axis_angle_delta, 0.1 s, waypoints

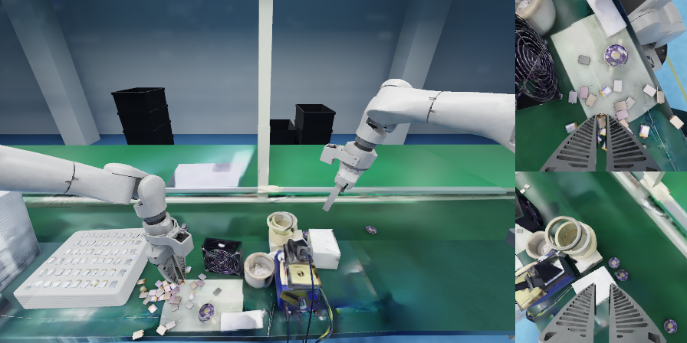R 470 -220 218, 15 22 -96, 82 -57 0, 23. L 310 276 45, -4 -10 -99, -91 42 -1, 14. Base. Camera -123 27 652, 89 0 -46, 0 -100 0

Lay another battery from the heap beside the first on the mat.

right position: 0.0 0.0 0.0; rotation: -0.14 0.61 0.78 0.1; gripper: 2.3
left position: -1.4 -3.5 -0.1; rotation: -0.05 0.05 1.00 5.1; gripper: 1.1
base: 0.0 0.0 0.0
